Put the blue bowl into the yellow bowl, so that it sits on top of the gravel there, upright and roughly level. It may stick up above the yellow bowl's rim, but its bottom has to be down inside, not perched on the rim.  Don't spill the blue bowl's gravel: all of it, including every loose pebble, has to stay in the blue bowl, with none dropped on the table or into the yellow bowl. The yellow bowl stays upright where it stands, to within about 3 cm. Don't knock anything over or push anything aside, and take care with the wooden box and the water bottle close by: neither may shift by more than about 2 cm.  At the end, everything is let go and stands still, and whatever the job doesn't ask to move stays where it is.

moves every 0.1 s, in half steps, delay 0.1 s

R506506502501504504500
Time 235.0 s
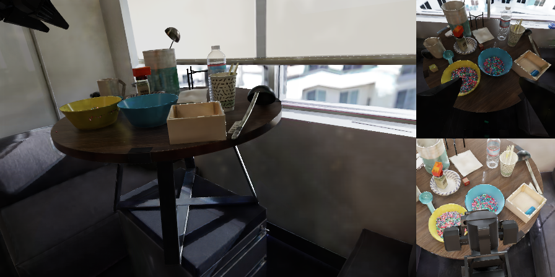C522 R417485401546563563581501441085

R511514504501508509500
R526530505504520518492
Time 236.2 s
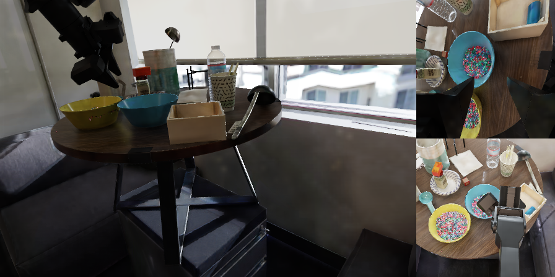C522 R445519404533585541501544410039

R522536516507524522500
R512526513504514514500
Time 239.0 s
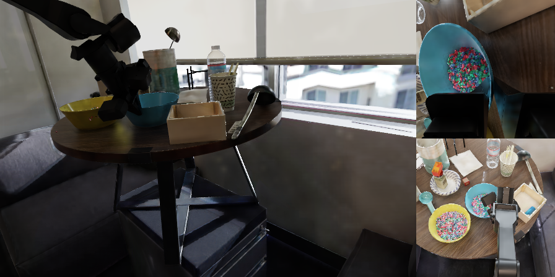C522 R450541412528587540483546413003

R498468499
R496452499
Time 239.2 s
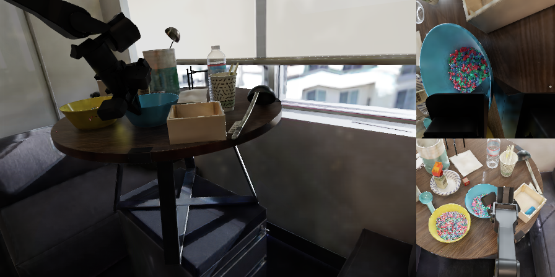C522 R450539412527588539483545412003

R494430500
R487420500
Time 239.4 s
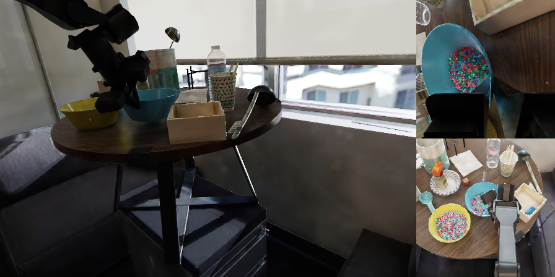C522 R450533412527588540483545412003

R481422500
R476434502
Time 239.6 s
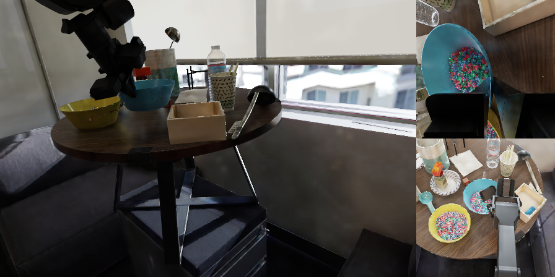C522 R449526412527588540484545412003

R478458503
R482472502
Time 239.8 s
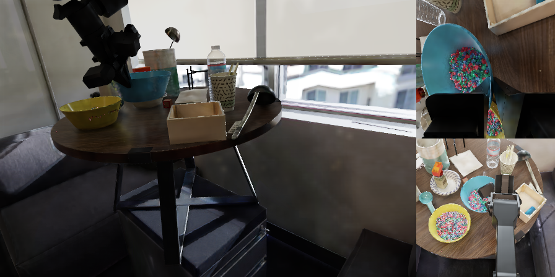C522 R446520412527588540484545412003

R492490499
R498494499
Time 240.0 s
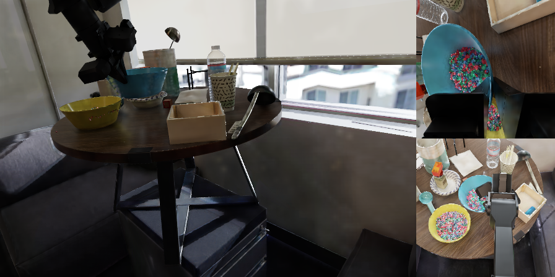C522 R445519412527587540484545412003

hold
hold
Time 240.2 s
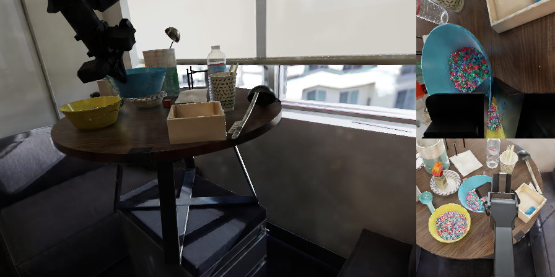C522 R445519412528587540484545412003

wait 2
R489500501
R478500501
R454502505
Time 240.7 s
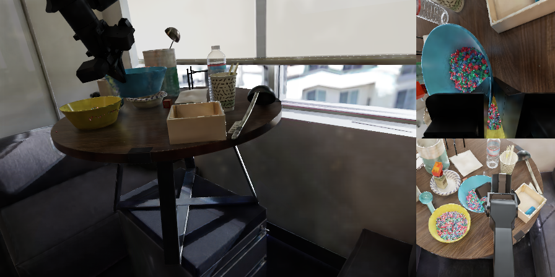C522 R443518412528587540484545412003

R436500507
R414502510
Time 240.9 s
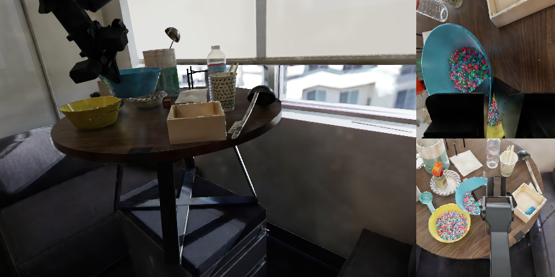C522 R438518413528587540484545412003

R401502510
R403502511
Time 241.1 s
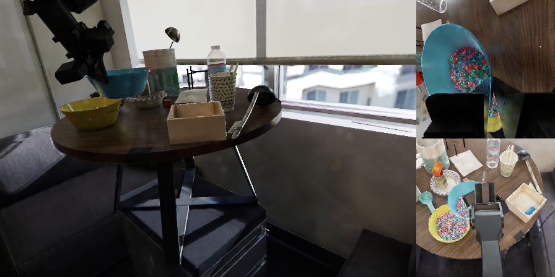C522 R429518414528587540484545412003

R411502507
R423510507
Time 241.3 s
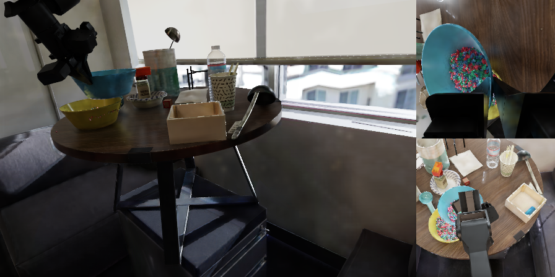C522 R419518415528587540485545412003

R430516507
R449530508
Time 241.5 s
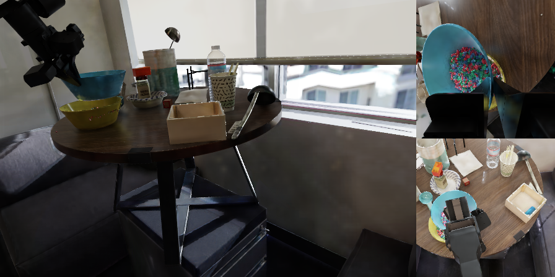C522 R410520416528587540485545412003

R465542505
R487544502
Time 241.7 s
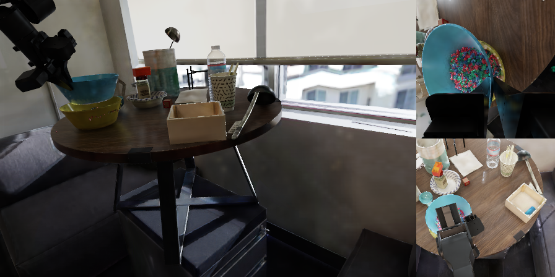C522 R407522416529587540485545412003

R497540503
R501534503
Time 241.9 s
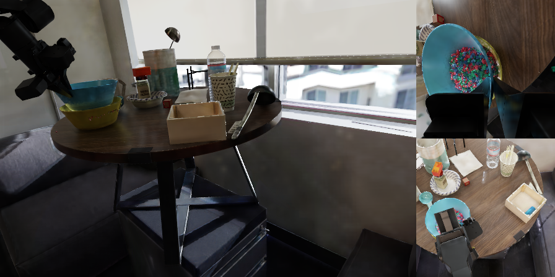C522 R406528416529587540485545412003

R502528501
R500518500
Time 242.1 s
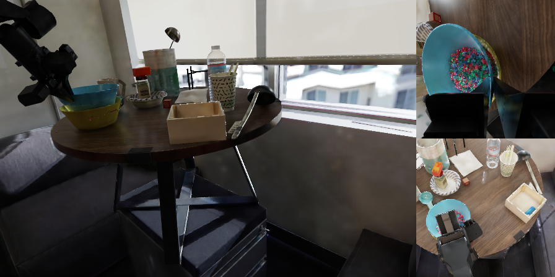C522 R406530416529587540485545412003

R501512498
R500504500
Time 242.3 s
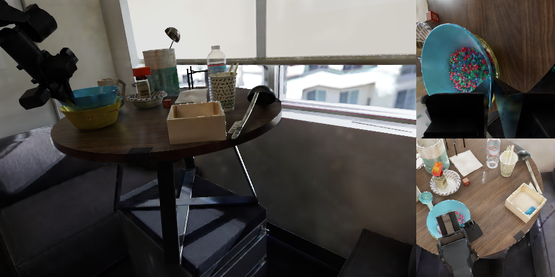C522 R406531416529587540485546412003

hold
hold
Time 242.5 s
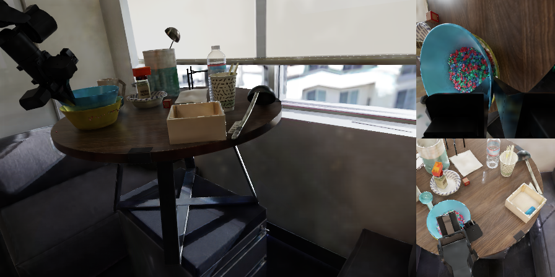C522 R406532416529587540485546412003

hold
R500502500500500500514
R503500499500500500506
R501500498500500500514
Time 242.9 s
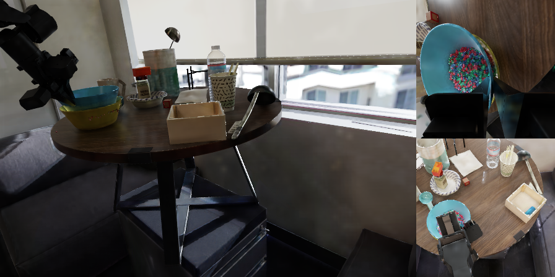C522 R406532416529587540485546412009

R499498497
R498490495500500500513
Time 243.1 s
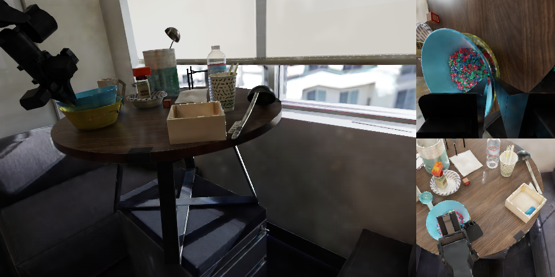C522 R406531416529587540485546413020

R497486490
R498466482497500501516
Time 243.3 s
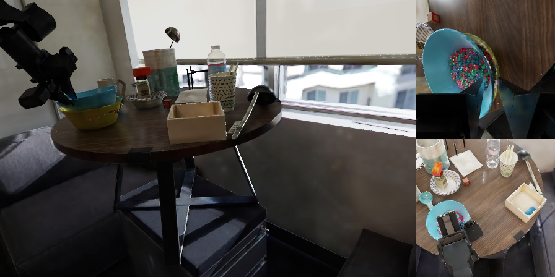C522 R406530416529587540485546412021

R494452475498500499515
R493434472500500500520
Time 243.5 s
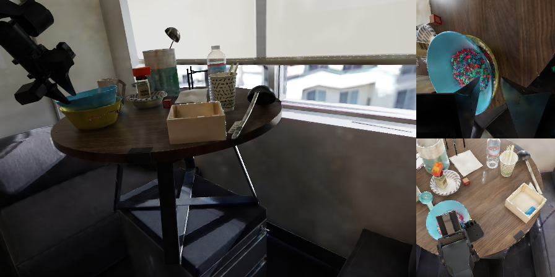C522 R405526414529587540484545412035

R493424470500500500512
R494440481500500500514
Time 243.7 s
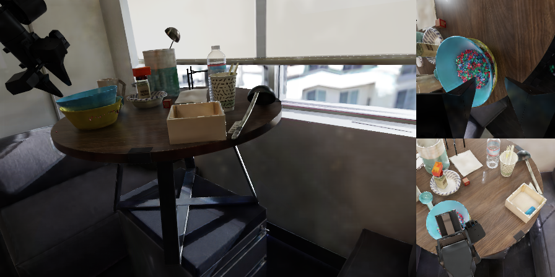C522 R405517411529587540484546412053

R498462489
R499486496
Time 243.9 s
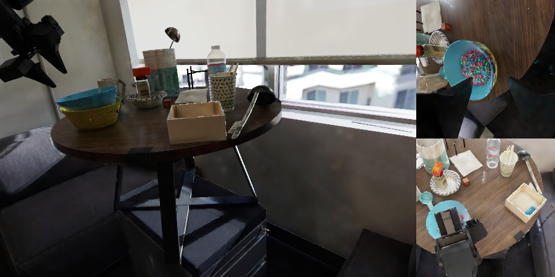C522 R404513410530587540484546412055

R501496498
hold
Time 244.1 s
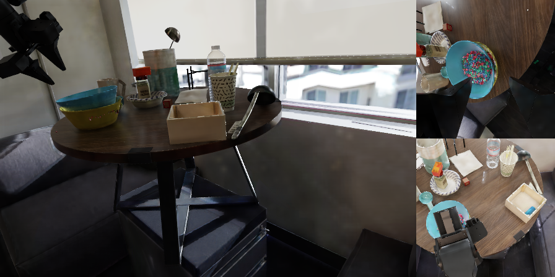C522 R404512409530587540484546412055

hold
hold
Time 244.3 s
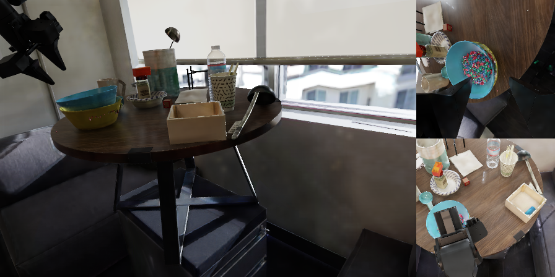C522 R404512409530587540484546413055

hold
hold
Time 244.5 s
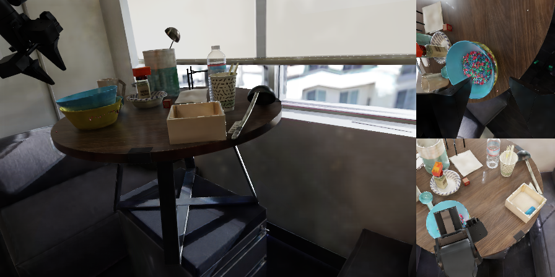C522 R404512409530587540484546412055

hold
hold
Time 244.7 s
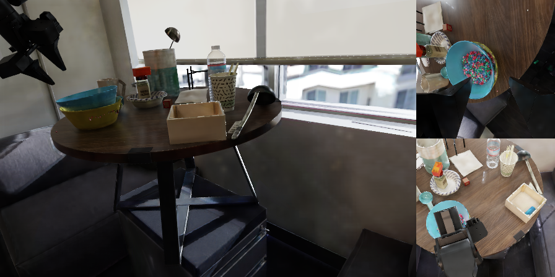C522 R404512409530587540484546412055

hold
hold
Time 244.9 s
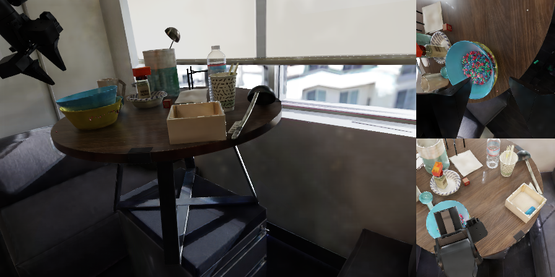C522 R404512409530587540484546412055

hold
hold
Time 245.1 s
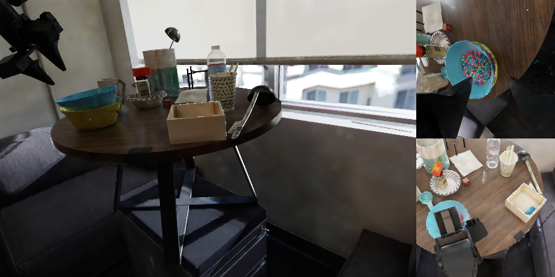C522 R404512409530587540484546412055

hold
hold
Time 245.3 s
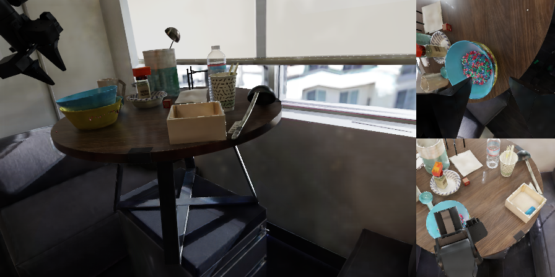C522 R404512409530587540484546412055

done
